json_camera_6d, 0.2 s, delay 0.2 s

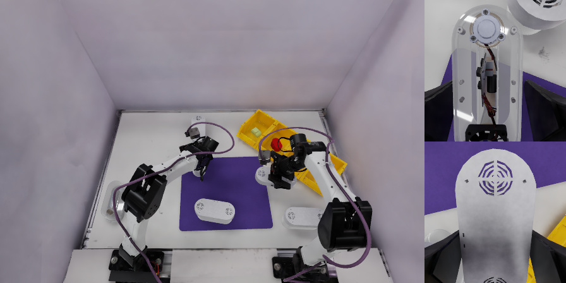R 259 146 927, -47 41 78, 21 -81 55, 70. L -77 74 1066, -27 -15 95, 93 -32 21, 75. Camera 989, -1 -55 -84
{"right": {"position": [0.259, 0.146, 0.927], "rotation": [-0.856, -0.421, -0.298, 0.207, -0.810, 0.549], "gripper": 0.070}, "left": {"position": [-0.077, 0.074, 1.066], "rotation": [-0.269, -0.937, -0.224, 0.926, -0.315, 0.209], "gripper": 0.075}}

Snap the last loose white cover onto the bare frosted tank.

{"right": {"position": [0.259, 0.146, 0.927], "rotation": [-0.856, -0.422, -0.297, 0.210, -0.810, 0.547], "gripper": 0.030}, "left": {"position": [-0.079, 0.074, 1.066], "rotation": [-0.262, -0.939, -0.224, 0.926, -0.310, 0.216], "gripper": 0.028}}
